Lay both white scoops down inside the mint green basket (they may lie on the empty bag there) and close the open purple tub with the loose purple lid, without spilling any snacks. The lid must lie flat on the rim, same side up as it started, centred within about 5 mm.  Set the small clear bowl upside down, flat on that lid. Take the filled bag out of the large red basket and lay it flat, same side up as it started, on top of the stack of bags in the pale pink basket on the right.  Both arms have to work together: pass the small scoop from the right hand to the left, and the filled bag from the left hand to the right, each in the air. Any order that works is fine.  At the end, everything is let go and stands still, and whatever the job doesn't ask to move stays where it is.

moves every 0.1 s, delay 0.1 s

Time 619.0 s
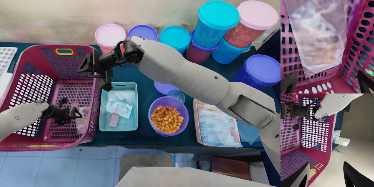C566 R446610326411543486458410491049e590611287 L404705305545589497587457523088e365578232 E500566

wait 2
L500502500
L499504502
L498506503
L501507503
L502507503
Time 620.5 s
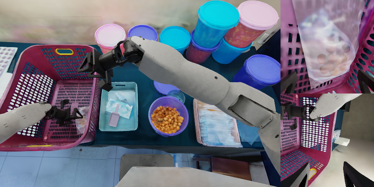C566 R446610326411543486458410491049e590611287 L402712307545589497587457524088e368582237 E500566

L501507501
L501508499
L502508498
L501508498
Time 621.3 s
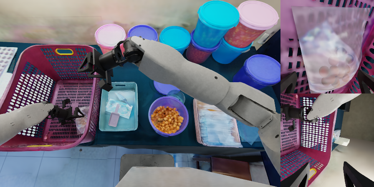C566 R446610326411543486458410491049e590611287 L402717309545589498587456524088e370586239 E500566

L501508499
L500500500500500500500
hold
L500500500
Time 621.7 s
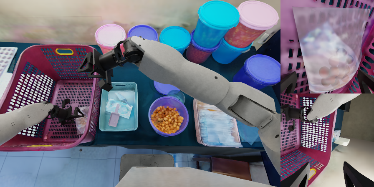C566 R446610326411543486458410491049e590611287 L402717309547588498585455525088e371586239 E500566

L499499500
L499498499
L498499499
hold
L504499501
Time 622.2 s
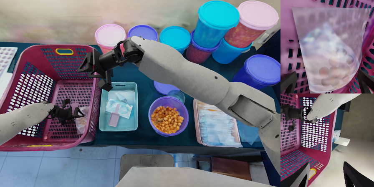C566 R446610326411543486458410491049e590611287 L402717309546589498586456525088e371586239 E500566

L508499502
L508500502
L510499502
L510500502500501501500
L511499502
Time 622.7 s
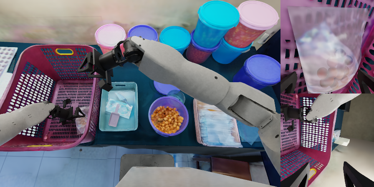C566 R446610326411543486458410491049e590611287 L403717309545589498587457525088e371586240 E500566

L513499503
L514500503500500500500
L512500502e502498507
L512500502e501497507
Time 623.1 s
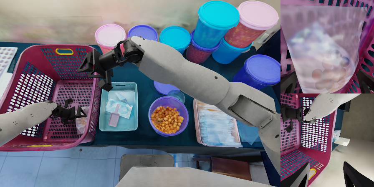C566 R446610326411543486458410491049e590611287 L406718309543590497587459525088e371587240 E500566

L510499503
L509499502
L505499501
L504499500
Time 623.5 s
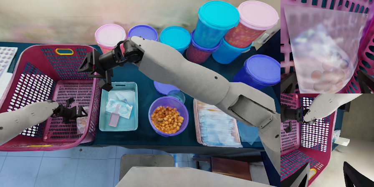C566 R446610326411543486458410491049e590611287 L407718310543590498588459525088e371586242 E500566

L505499500
L504499500
L504499500
L503498500
L503498501
L502498500
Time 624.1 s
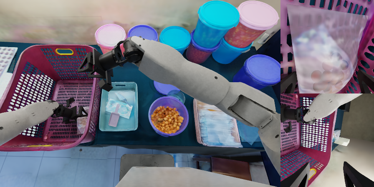C566 R446610326411543486458410491049e590611287 L408718310544590498587458525088e371586242 E500566

hold
L497499500
L497499500
L498499500
L498499499
L498499499
L498499500
L498499500
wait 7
L501501500499500507500
L503504501498500513500
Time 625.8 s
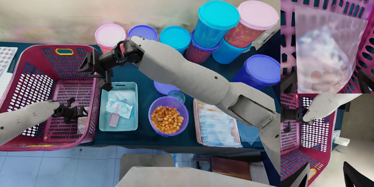C566 R446610326411543486458410491049e590611287 L409718310543590498588459525088e371586242 E500566

L504503501498501510500
L507503502499500509500
L505505502500499512500
L504506501501500514500
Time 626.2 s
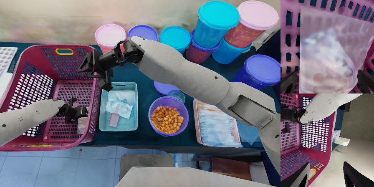C566 R446610326411543486458410491049e590611287 L409720310527596496593475527088e372587243 E500566

L505506501500500512500
L504505500500500507500
L506504499
L503503497
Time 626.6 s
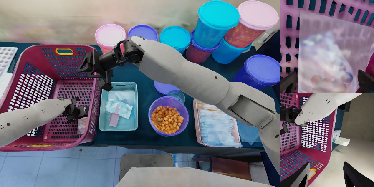C566 R446610326411543486458410491049e590611287 L410721312515599497595487527088e373588244 E500566

L501502496
L501502496
L502502496
L501502496
L501502496
L501499495501503496500
L500496494502505490500
L498494491502506489500
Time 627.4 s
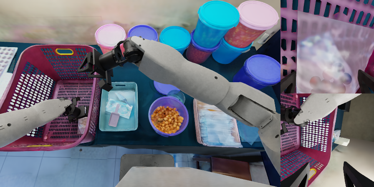C566 R446610326411543486458410491049e590611287 L411721312518598498596483523089e373588244 E500566

L498494491501507490500
L498497490500511495500
L499498491499512499500
L499501495499508506500
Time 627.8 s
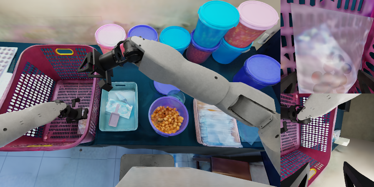C566 R446610326411543486458410491049e590611287 L411719309529596497595471511089e371586242 E500566

L499504498499503510500
L501505499499501511500
L503505500499501511500
L505505499500501507500
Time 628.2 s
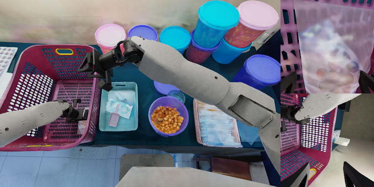C566 R446610326411543486458410491049e590611287 L409720308517598494598483507089e372586243 E500566

L506506499501501503500e504507499
L505507499e504507498
L504507497
L504507496
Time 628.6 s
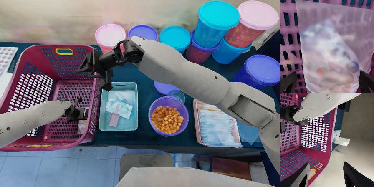C566 R446610326411543486458410491049e590611287 L410719309514599494599487507089e372587243 E500566

L504507496
L504507496
L504507497
L501501497500502495500
L499496497500503488500
L494491495499502485500
L488486497499502486500
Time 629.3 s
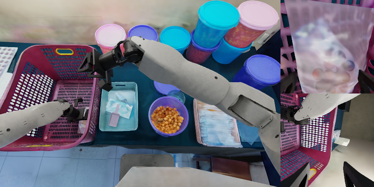C566 R446610326411543486458410491049e590611287 L412719308525597493597475503089e372587243 E500566

L484483501500502486500
L484483503501502487500
L489488505501500493500
L494494504
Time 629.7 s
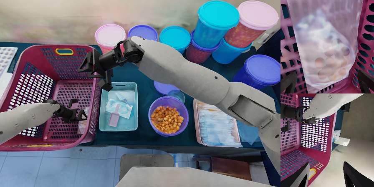C566 R446610326411543486458410491049e590611287 L408715306543590491590457501089e370584241 E500566

L498497502
L500496502
L500496502
L500496502
L500497502
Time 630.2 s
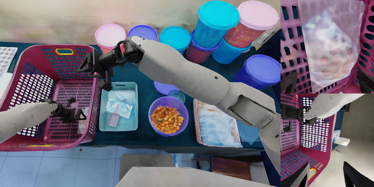C566 R446610326411543486458410491049e590611287 L407715307543590491590457501089e370584241 E500566

L500498501
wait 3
L501501500
L502504501
L503507501
L503508501
L505508501
L505508501
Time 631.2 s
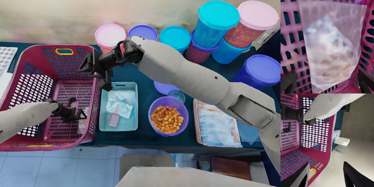C566 R446610326411543486458410491049e590611287 L407716308543590492590457501089e371585242 E500566

L504508500
L504508500
L504508500
L500500500
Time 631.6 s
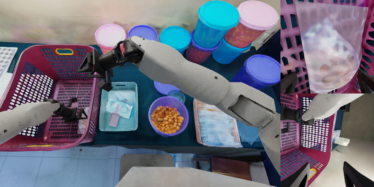C566 R446610326411543486458410491049e590611287 L408717308544589492590456502089e372586243 E500566

L500500500500500500500
L500500500
hold
L504500499
L507501499500501502500
L508501499
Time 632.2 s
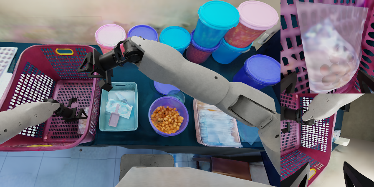C566 R446610326411543486458410491049e590611287 L408717308544590491590456502089e372586243 E500566

L508500500
L510500499
L510501499501501501500
L511501499
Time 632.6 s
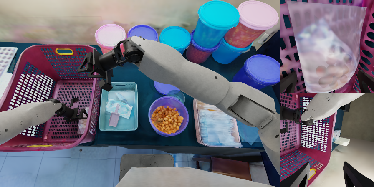C566 R446610326411543486458410491049e590611287 L410718308542590491591458502089e372586243 E500566

L511501499
L507501499
L504501500
L504501500
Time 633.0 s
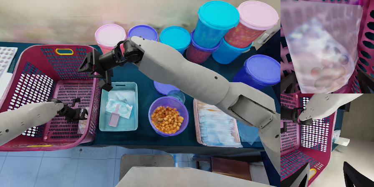C566 R446610326411543486458410491049e590611287 L412718308541591491591459501089e372587243 E500566

L504501500
L504500500
L504501500
L504500500
L504500500
L506503500500501507500
L507506500500501512500
L508504499501502509500
L507504499501501508500
L505506500501500511500
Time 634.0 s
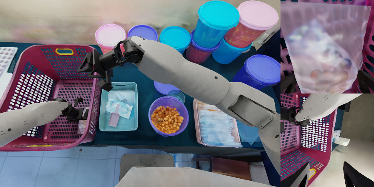C566 R446610326411543486458410491049e590611287 L412719308528596491596472500089e373587244 E500566

L506507500501500513500
L505508499501500512500
L505505499501501507500
L505503499
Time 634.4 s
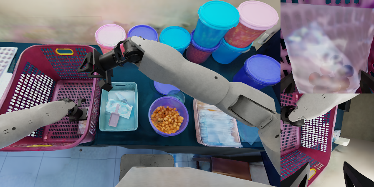C566 R446610326411543486458410491049e590611287 L413721309512599492599488501090e374589245 E500566

L505503498
L503503499
L503503499
L503503498
L503503498
L503503499
L503503498501500500460
L504503498501500500460
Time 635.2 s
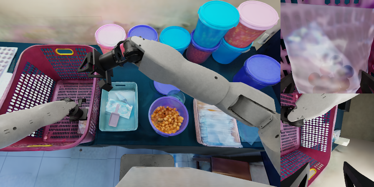C566 R446610326411543486458410491049e590611287 L413721309511599492599489500090e374589245 E500566

L503503498501500500460
L503503498501501500460
L503503498501501500460
L502503498
L502503498
L501494498
L500484499
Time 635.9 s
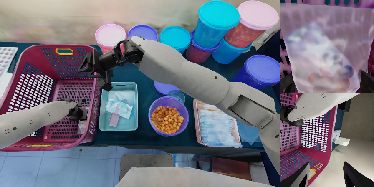C566 R446610326411543486458410491049e590611287 L413721309511599493599489500090e374589245 E500566

L499476499
L500473499
L499481501
L498490503
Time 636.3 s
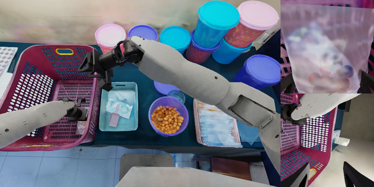C566 R446610326411543486458410491049e590611287 L414715307511599493599489499090e371585243 E500566

L497497500
L497498500
L497498499
L497498499
L498498499
L499498500
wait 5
L495485503501505500490
L490471506502511499490
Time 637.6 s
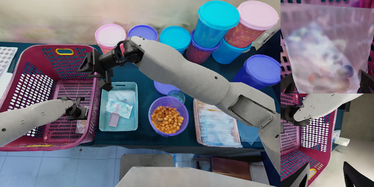C566 R446610326411543486458410491049e590611287 L414713308511599492599489498090e370583242 E500566

L485462510503513500490
L483460513503512500490
L487462510503513499490
L490465509503512499490
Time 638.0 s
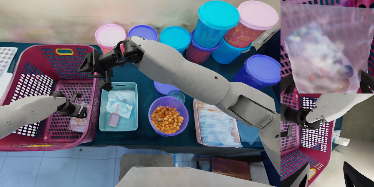C566 R446610326411543486458410491049e590611287 L409700310511599493597487480090e366576240 E500566

L490464509504513499490
L490463509504515498490
L492471508504511498490
L492470510504512498490
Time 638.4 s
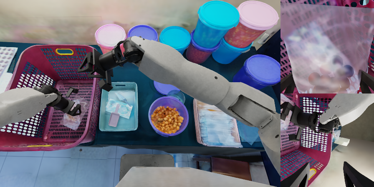C566 R446610326411543486458410491049e590611287 L406687313513599495591486460090e363568237 E500566

Re504495503 L495466508504516497490
Re504494503 L497475507504511498490
L496473511505510498490
R501497502 L498470509505515496490
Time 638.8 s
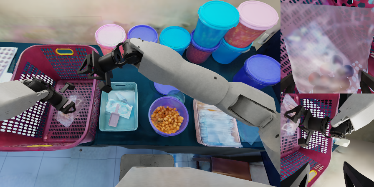C566 R445611325411543485458410491049e590611287 L404677315515599496582485444090e361563234 E500566

R501498501 L499464509506519495490
L495461512507518496490
L495461512507517496490
L499461510506518495490
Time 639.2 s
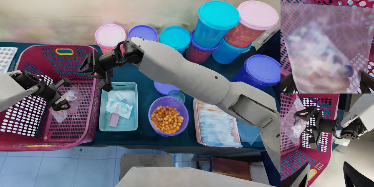C566 R446611325411543486458410491049e590611287 L403665317521598498564484425090e359558230 E500566

L501461508505517495490
L501460508505516496490
L501469507504511497490
R491503498 L504469505504509497490
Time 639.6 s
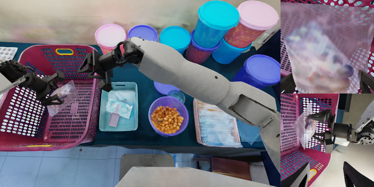C566 R446611325411543485458410491049e590611288 L404651320527596498544486411090e358554227 E500566

R483507497 L508466503503510496490
R477510496 L510462501503512496490
R482503494 L504474505503507498490
R484503495 L505475503503506498490
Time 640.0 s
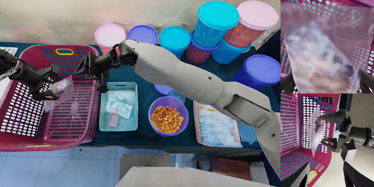C566 R440613325411543486458410491049e586611288 L407638321532595498531487406089e357551225 E500566

R482507497 L509470500502507496490
R480510498 L511464499502509496490
R484506495 L506472503503506498490
R482505494 L503487503502503499490
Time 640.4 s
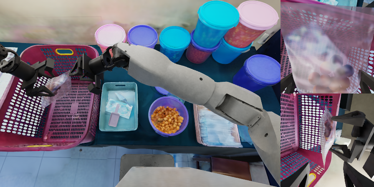C566 R434616325411544486457410491049e581612288 L410627321536593497521488403089e357549223 E500566

R481507496 L501498500
R481509498
R487505495
R489503496
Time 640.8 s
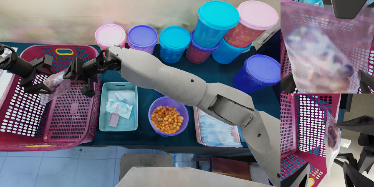C566 R428619323411543486458410491049e575613288 L410625321537593498520490403089e357549223 E500566

R490503498
R491504499
R492503498
R491503496
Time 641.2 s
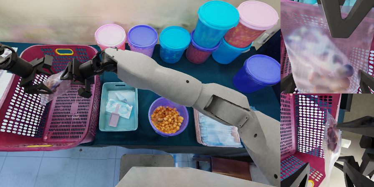C566 R425620323411543486458410491049e572613288 L410625321537593497520489403089e357549223 E500566

R491503497
R492503497
R494502498
R496501498
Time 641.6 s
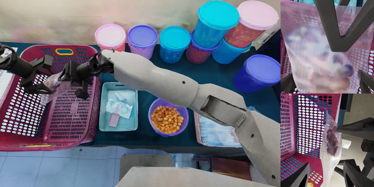C566 R422621322411543486458410491049e570614288 L410625321537593497520489403089e357549223 E500566

R498500499
hold
hold
R499500499501500501460
